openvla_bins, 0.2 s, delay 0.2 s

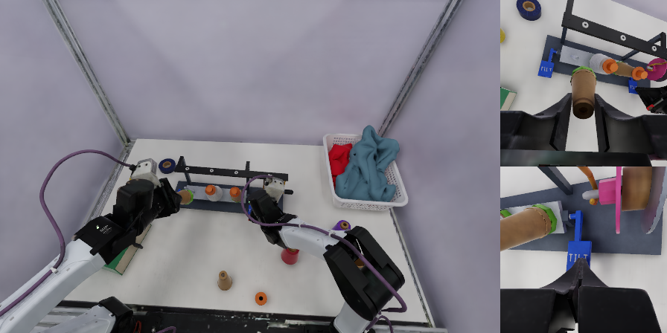R 22 156 887, -13 -22 97, 94 27 19, 0. L -227 93 735, 13 -36 92, 96 -21 -21, 31. Camera 849, 0 -63 -77

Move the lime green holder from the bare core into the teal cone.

121 128 110 140 102 119 0 132 127 123 116 154 125 0
